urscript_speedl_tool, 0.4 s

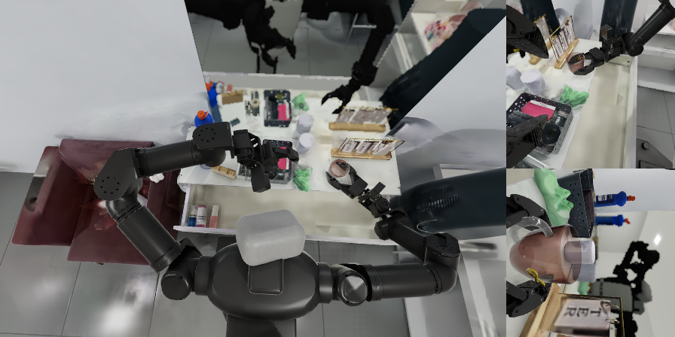R 363 983 379, -66 9 75, 75 0 66, 66. L 125 791 308, 61 79 4, -78 61 -14, 92. Camera 1018, 0 93 36, 100 0 0

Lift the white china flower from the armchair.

speedl(in_tool([0.002, 0.000, 0.000, 0.00, 0.02, 0.00]), a=5) # right
rq_move(0) # right
speedl(in_tool([0.000, 0.000, 0.000, 0.00, 0.00, 0.00]), a=5) # left
rq_move(0) # left
